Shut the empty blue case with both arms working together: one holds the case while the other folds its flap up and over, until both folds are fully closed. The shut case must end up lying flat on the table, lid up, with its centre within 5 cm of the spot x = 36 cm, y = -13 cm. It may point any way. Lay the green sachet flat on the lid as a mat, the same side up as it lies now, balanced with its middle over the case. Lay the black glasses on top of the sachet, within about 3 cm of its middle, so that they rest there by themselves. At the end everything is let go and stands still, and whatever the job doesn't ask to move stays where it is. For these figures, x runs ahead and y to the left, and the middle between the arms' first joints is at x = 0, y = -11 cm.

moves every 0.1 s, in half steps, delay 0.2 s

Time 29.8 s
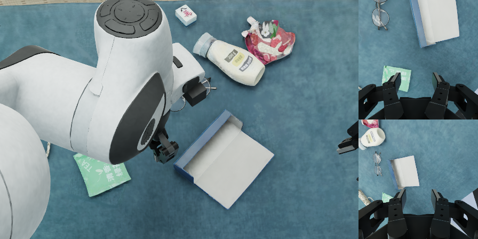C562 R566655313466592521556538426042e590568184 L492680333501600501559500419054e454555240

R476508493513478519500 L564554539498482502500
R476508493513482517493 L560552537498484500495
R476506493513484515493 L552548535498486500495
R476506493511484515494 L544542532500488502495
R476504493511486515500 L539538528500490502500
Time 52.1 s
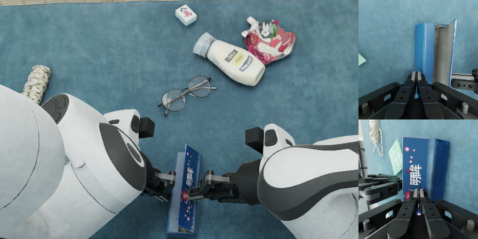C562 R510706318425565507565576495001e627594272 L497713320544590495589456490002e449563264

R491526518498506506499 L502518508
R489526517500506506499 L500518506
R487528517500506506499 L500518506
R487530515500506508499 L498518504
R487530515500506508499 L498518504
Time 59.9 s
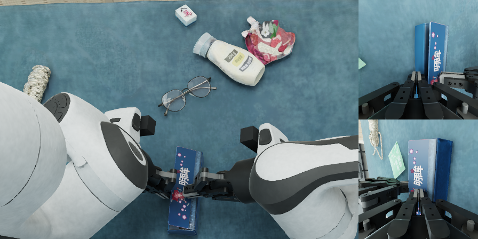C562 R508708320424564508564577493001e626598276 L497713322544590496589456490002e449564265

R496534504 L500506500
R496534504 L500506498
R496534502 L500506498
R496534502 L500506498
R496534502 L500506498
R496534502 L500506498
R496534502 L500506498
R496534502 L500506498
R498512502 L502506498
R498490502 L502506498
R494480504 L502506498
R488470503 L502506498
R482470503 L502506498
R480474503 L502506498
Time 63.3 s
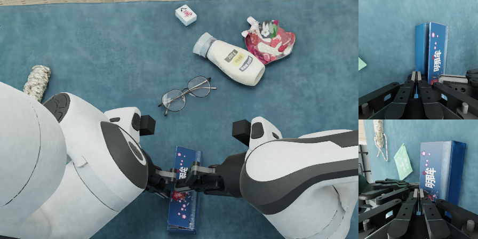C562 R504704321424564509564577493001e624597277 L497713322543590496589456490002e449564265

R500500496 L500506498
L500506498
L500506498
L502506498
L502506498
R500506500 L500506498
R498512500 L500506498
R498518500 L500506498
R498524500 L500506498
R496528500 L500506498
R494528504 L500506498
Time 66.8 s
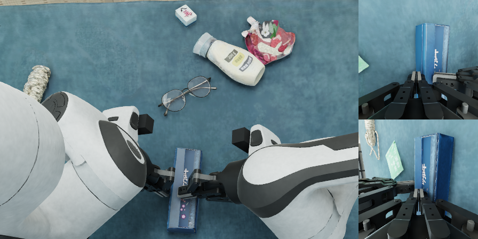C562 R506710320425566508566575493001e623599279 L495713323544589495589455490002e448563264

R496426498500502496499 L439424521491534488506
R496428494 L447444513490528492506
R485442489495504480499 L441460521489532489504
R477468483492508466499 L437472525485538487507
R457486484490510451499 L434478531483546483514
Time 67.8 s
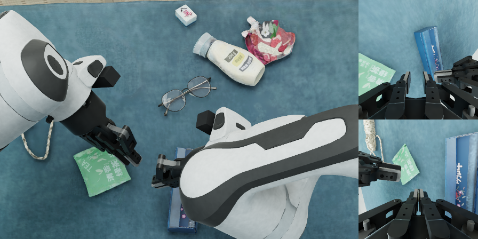C562 R492701322439579511577562485001e597579281 L481700334554577466569437465026e438568270

R466488532500514458499e393456443 L438506535483538489500
R487494521504516466499 L451504520488524497500
R487518519502518460499e518528537 L445500519488528497500
R477540519500522450499e519550567 L433494519484538495500
R479544515502522452499e523554571 L433488517486534497500
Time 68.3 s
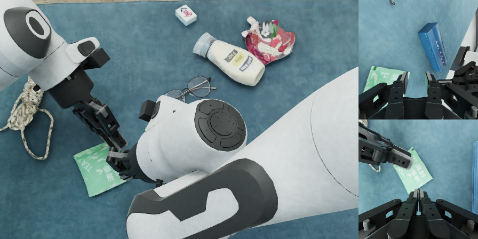C562 R479700326457589514588545483001e565566274 L474703343554567449551425457030e431583285

R465552524505526448499e514572589 L431496529486532497500
R458554538509528448499e513590605 L431504527488532497500
R451552550510528454499e512602613 L431502523486532499500
R446538549510526466499e511600605 L437500519488528501500
R450524536503518486499 L441498519490526504500
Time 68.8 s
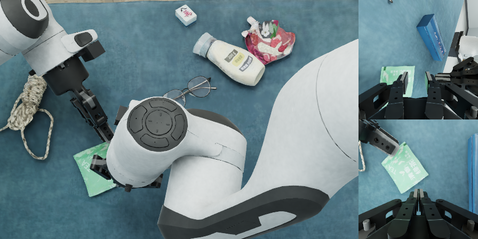C562 R477704325480597515595523479001e566571279 L469704347550559437536419453030e429594292

R469516519498512496499 L443494515492524506500
R489508511498508500499 L443490513492524506500
R502500508500508498499e539538530 L443488511492522508500
R504494504502506498499e545536528 L441488511492522508500
R502490502500506500499 L441488511492520510500
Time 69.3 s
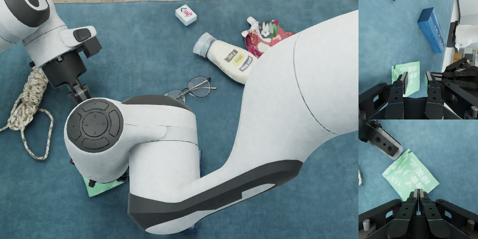C562 R470709330490598518595514473001e568582291 L465707351547553429525415453030e428606298

R498494502498506504499 L441488511494520510500
Re543542528 L446486507493518512500
Re531534522 L450484504495514512500
R498502494 L454482500495512514500
R496502494 L454480498497510514500
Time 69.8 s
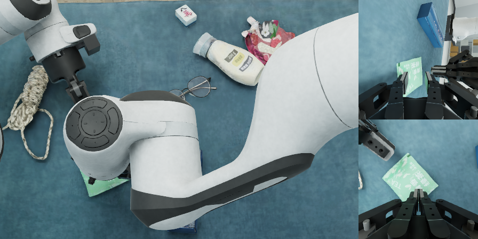C562 R471708331491598519594514470001e573587294 L463708353543550425519414453030e429615301

L454476496497510516500
L454476494497510516500
R502496500 L460476496497506514500
R502496500 L474482497500504510500
R502498500 L486488495500502508500
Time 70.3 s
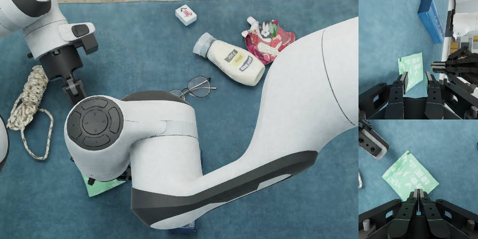C562 R470709330490598518594515470001e576591297 L459707353539550423519414453030e430617301

R504498500 L496492494
R504498500 L502494494
R504498500 L504498492
L502500492
L500500492
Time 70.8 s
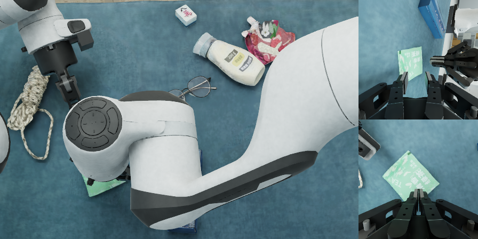C562 R470708330491598518594515470001e576590297 L457705354536552422521414453030e430616301

L500502496
hold
hold
hold
hold
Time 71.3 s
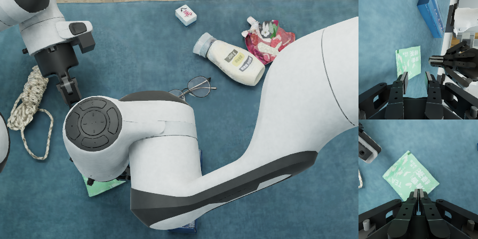C562 R470708330491598518594515470001e576590297 L457705352535551422522414454030e430615301

hold
hold
hold
hold
hold
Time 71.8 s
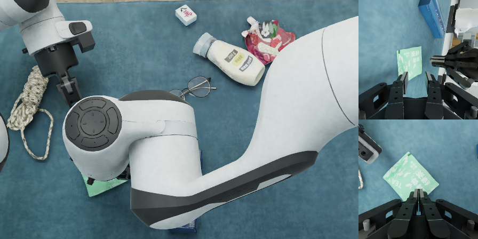C562 R470708330491598518594514470001e576590297 L457706353536552422522414453030e430615301

hold
hold
hold
hold
hold
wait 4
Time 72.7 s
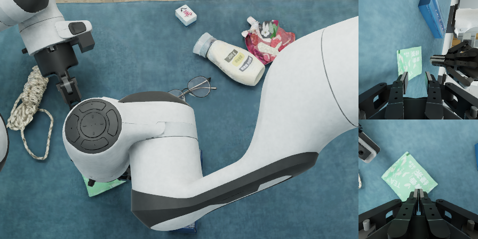C562 R470708330491598519594514470001e576590296 L457706353536552422522414453030e430615301

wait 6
R500510502 L502506500
R500520504 L502512500
R500530504e513544525 L502522498
R498534504e519556531 L502528498
R494536502 L500532498
R490540498 L500534498
R488538497e532584542 L498536498
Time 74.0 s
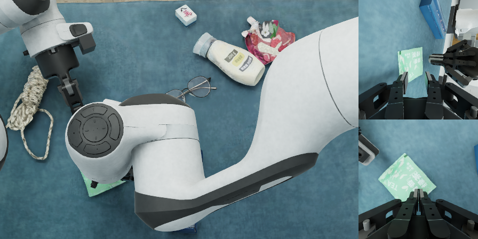C562 R472710331492598520595513471001e575590297 L458707352536552422522414453030e430615301

R488536499e536588542 L498536500
R486528501 L496530500
R484522501494502506499 L496526500
R484518505494502506499e542586534 L496522502
R486516507496502506499e542586532 L494520502
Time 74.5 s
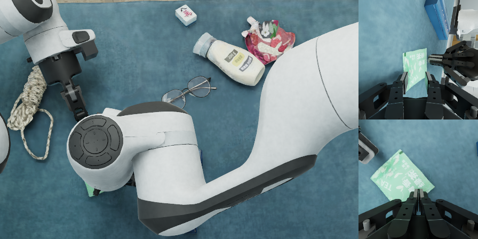C562 R472715329494598521595512471001e577596300 L458711352537551422522414454030e430617302

R486516505496502506499 L494520502
R484516505494502508499 L494520502
R486516507496502508499 L494518500
R486514507496502506499e539584526 L494518500
R488514507496502506499e541586524 L494518500
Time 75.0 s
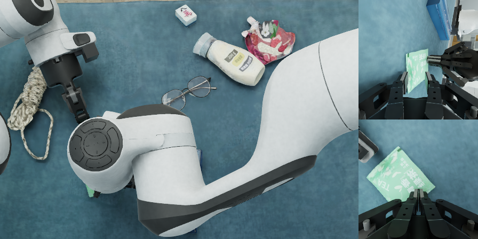C562 R472718329494598520595512471001e579601302 L459713351537551423522414454030e430618302

R486510505496502506499 L494516500
R486510505494502508499 L494514500
R488510505494502506499 L494514500
R490510506496502506499 L494512502
R490510506496502506499 L494512502
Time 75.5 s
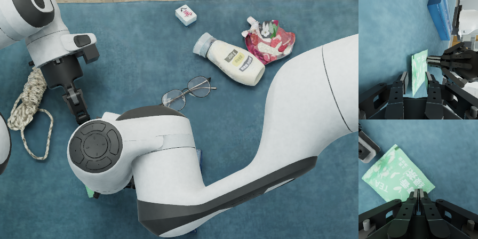C562 R472718329493598521595512472001e582606304 L459713351537551423522414454030e430618302

R488510501494502506499 L494512502
R488512493492502506499 L494510502
R487512485492500506499 L494508504
R487512483494498504499 L496504504
R491514484494496502499 L498504504
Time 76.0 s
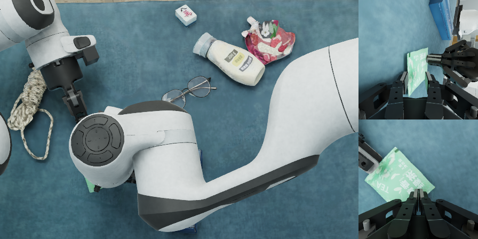C562 R472718332493597521594513470001e584609305 L458714351537551423523414454030e430619302

R495512486 L500504502
R496510490
R496510490
R496510490
R496510490
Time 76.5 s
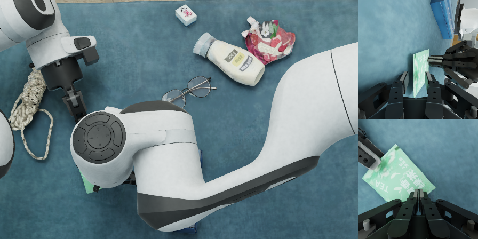C562 R471718332491598520595514471001e585612305 L458715351536551422522414454030e430619302

R496510490
R496510490
R496510490
R496510490 L496500506498504500500
R496510490 L493500512498506500500
R496510490 L496502510
R496510490 L500502504
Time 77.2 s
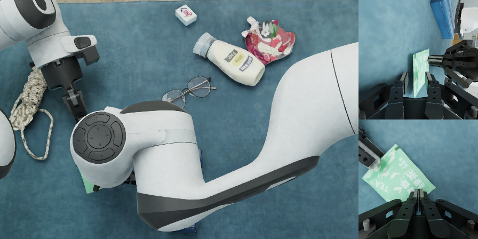C562 R471718332491598520595514471001e585612305 L458715352536552422522414453030e431620302

R496510490 L504502494
R496510490 L504502490
R496510490 L507502486
R496510490 L509502482
R496510490 L511502479
R496510490 L511502475
R496510490 L513500471
R496510490 L516500469
R496510490 L516500465
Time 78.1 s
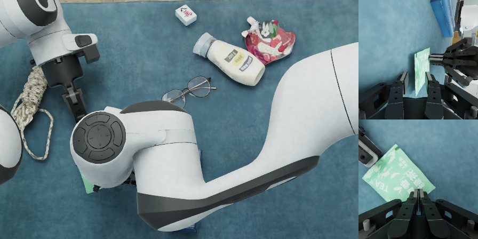C562 R471718332491598520595514471001e585612305 L458715352534551421521414453030e431622303

R496510490 L516498463
R496510490 L514498465
R496510490 L514498467
R496510490 L500500500500500500500
R498510490
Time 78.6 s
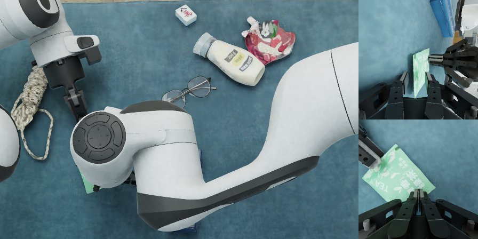C562 R471718332491598520595514471001e585612305 L458715351534552421521415453030e431620302

R496510490
R496510490
R496510490
R496510490 L498498500
R496510490 L496494500
R496510490 L498494498
R496510490 L498492496
R496510490 L500492492
R496510490 L503492488
R496510490 L505494484
R496510490 L507494480
R496510490 L507494478
R496510490 L509494474
R496510490 L509494470
R496510490 L512494469
R496510490 L510494468
R496510490 L509494470
R496510490 L507494474
R496510490 L507494476
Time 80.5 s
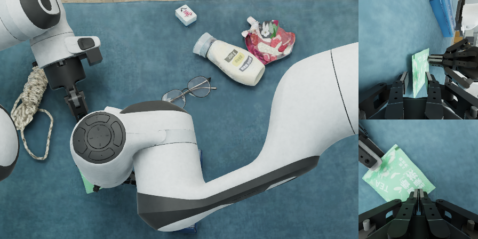C562 R471718332491598520595514471001e585612305 L459715351533552422521415452030e432619302

R496510490 L507494476
R496510490 L507494476
R496510490 L507494476
R498510490 L505494476
R496510490 L503496478494498496500
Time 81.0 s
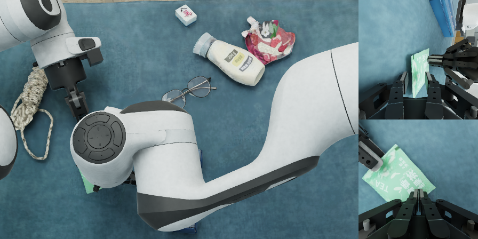C562 R471718332491598520595514471001e585612305 L459715350533553422521415451030e431617302

R496510490 L503498482494498496500
R496510490 L504502490496498496500
R498510492 L506502494
R502510494 L510500498
R502510494 L510498502
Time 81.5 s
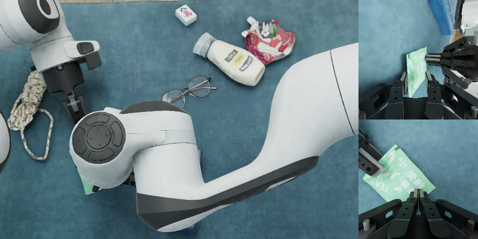C562 R470718331491598519595515471001e585613305 L458715347533552421521415452030e431614301

R502510494 L508498504
R502510494 L508498504
R502510494 L506498504
R502510494 L506498504
R502510494 L504498504
R502510494 L504500504
R502510494 L504500504
R502510494 L502500504
R502510494
R502510494
R502510494
R502510494
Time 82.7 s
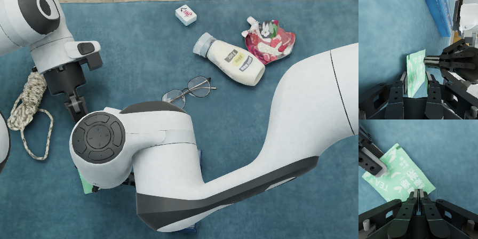C562 R470718331491598519595515471001e585613305 L460714347534552422520414452030e431614301

R502510494
R502510494
R502510494 L498504500
R504508494 L498504500500498502483
R504504494 L498502500500498502483
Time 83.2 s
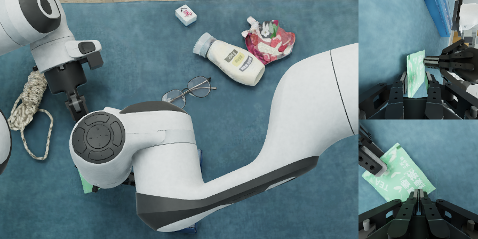C562 R470718331491598519594515471001e585613305 L460714348534551421520414453030e431615301

R504492494 L498502500500500502471
R506482494e512502499 L500500494498500500485
R508458490e520494493 L500500492498500500487
R511436487 L500502492498500502494
R515414479 L500496496
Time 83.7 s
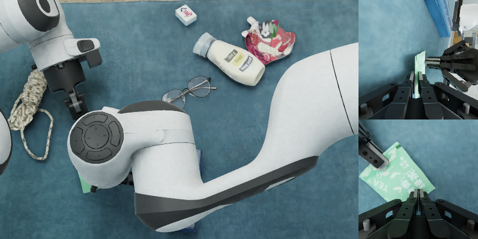C562 R469717331491598519595514471001e585613305 L460713348534551421520414453005e431615301

R522402469 L498486498
R528412465 L498482498
R534414454 L498450498
R541414444502500492499 L498418500
R543418442502500490499 L496392500
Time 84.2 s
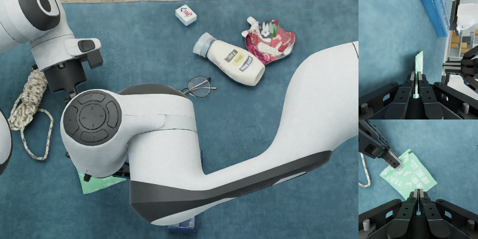C562 R468703330488598518594517470001e591612304 L460712348534550421519413454004e431614301

R545422442504500490499e526416459 L494372496
R542448456505500488499e516422465 L494398492
R540474466505500486499 L495432488
R533496474505500486499 L497466484
R529506475505500486499 L497486480
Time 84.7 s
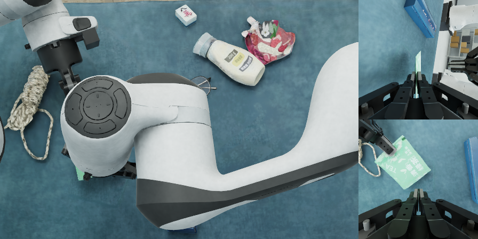C562 R470689324486598517593519470001e597609301 L460697350533552421519414452003e432608299

R527506477505500486499 L497492482
R527506477505500486499 L497490484
R527504485507500486499 L496488490
R524500499509502488499 L496488494
R519496513510502491499 L500490498
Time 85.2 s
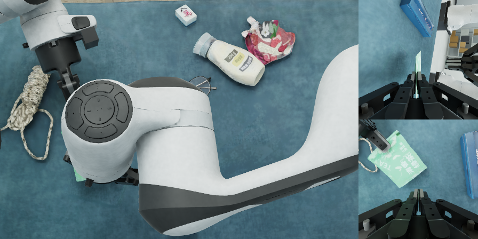C562 R472689320487598514594517471001e598607300 L460696348534550420520414453003e431605298

R513492521510502494499 L502494502
R509492520508502496499
R505494514506502498499 L504504502
R502496508 L502508502
L500506502
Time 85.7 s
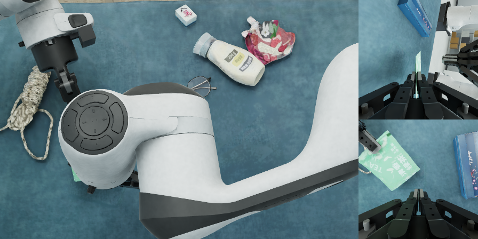C562 R474689321491598518594514470001e596602298 L459694347534551421521414453003e431602297

L500506502
R496502498 L498504504
R496502496 L498504504
R496502496 L498504504
R496502496 L498504504
R496502498 L498504504
R496502498 L498504504
R496502498 L498504504
R496502498 L498504504
R496502498 L498502504
R496502498
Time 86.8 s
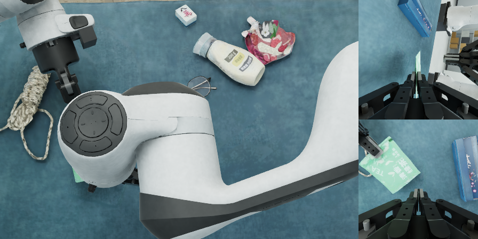C562 R475689321492598519594514470001e596600297 L460694347534551421521414453003e431602297

R496502498
R496502498
hold
hold
hold
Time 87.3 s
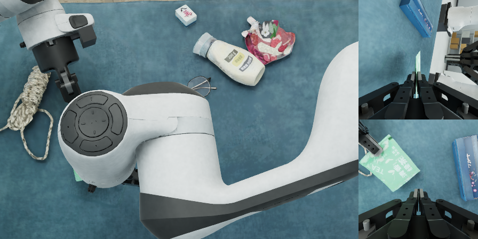C562 R475689321492598519594514470001e596600298 L460695348534552422521414453003e431603297

hold
R500498504
R502498506
R502498506
R502498506
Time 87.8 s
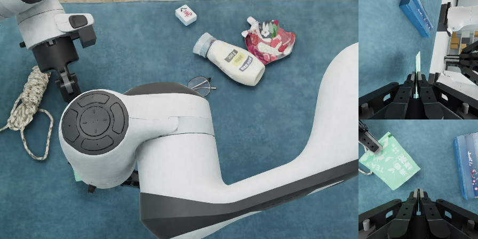C562 R474689321491598518594514470001e596601298 L460694348534551421521414453003e431603297

R502498506
R517498531500508498526
R531498558496518498526
R544500580494528498524
R552500589490532500539
R552502587486534499528
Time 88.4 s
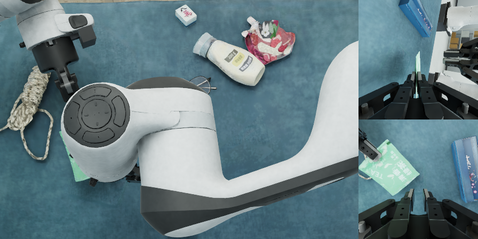C562 R476689325492598519593514466022e597601298 L459694348534551421521414453003e431603297

R550502581486536499526
R531500554488526499512
R528504551488526501526
R527506553488526501525
R535508566486530501526
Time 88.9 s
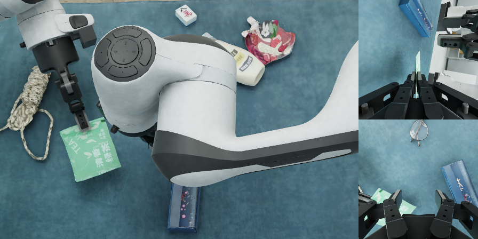C562 R486690341496599516585511448055e600602297 L460694348534551421521414453003e431603297

R528504551488524501514
R527508555488526501500 L514502491498490496497
R529510558488528501500 L531504483496482494497
R533512566486530501500 L543506476494472492497
R534516574486532501500 L552508468492466492497
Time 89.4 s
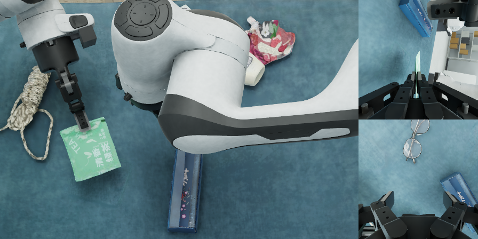C562 R493692353499599512576509435080e601605298 L460694348535551421521414454003e431603297

R534520580486532501500 L552504463492462494497
R530522580486534501500 L552498461490462494497
R528524581486534501500 L552494459490462496497
R526522581488534501500 L552490459490462496497
R526520583488534503500 L554490457492462496497
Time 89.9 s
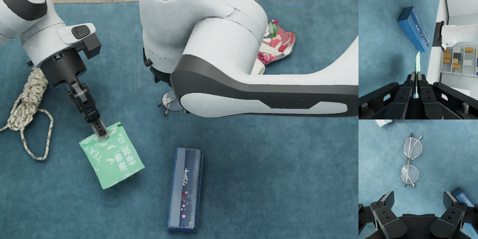C562 R503697366501600506562504422080e601609299 L469698345551544426522410461003e429601296

R513508561490526504500 L540490464494470498497
R500498538494516504500 L548490458492466498497
R487488517496508502500 L560490457490458496497
R484482505 L574492452486450493497
R486480503 L579494444484448491497
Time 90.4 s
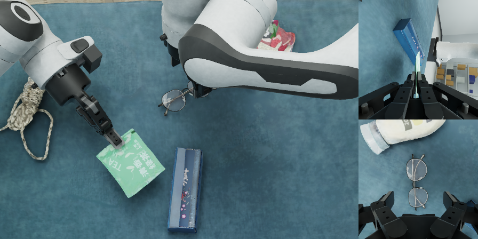C562 R509702378501600501550500413080e598614302 L476698341565539435523408469003e427596293

R488478505 L579496438484448491497
R494478508 L577496438484448493497
R498482506 L553492449490462496497
R502486504 L544496452492466496497
R504490500 L540498460494466496497
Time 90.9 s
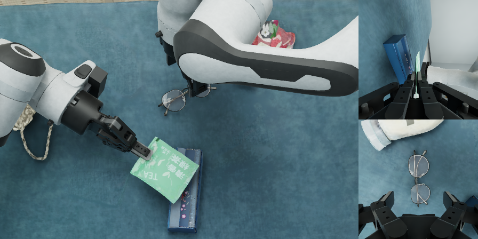C562 R506701378499600499548499412080e597615303 L491700334586527456523404486003e425590289

R506494498 L532498470496472498497
R506496498 L524508469498480500497
R506498498 L517514475500488500497
R504500498 L515514481500492502497
R504502496 L513514487502494500497
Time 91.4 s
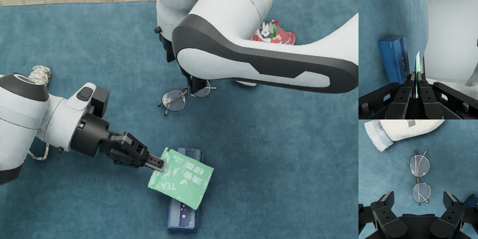C562 R506700379500600499548499412080e596614303 L495702330591524466522403492003e425587287

R502502496 L513516489
R502504496 L512520491
R502504496 L512524491
R502504496 L514526491
L512522491
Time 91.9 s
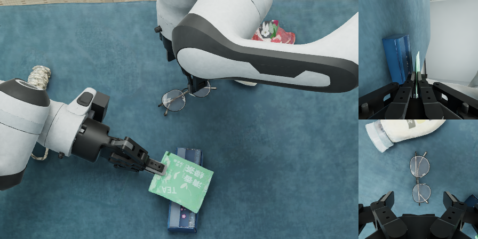C562 R506700379500600499548499412080e596614303 L495705329591525467523403491003e425588287

L512516493
L512510495
L512508497
L510506498
L510504496
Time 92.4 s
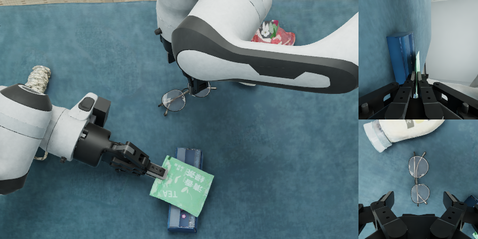C562 R507700378501600499548499412080e596613303 L496707329591525467523403492003e424589288

L510502496
L506502496
L500500496
L496500498
L496498498
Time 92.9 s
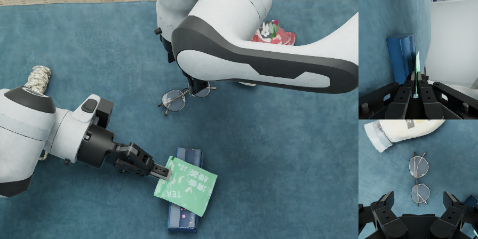C562 R507700378501600500548499412080e596613303 L497708329592524469523403492003e424590288

hold
hold
hold
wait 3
R502522502500496500500 L498500500500500502514
R506546504500492500500 L496500502500500502512
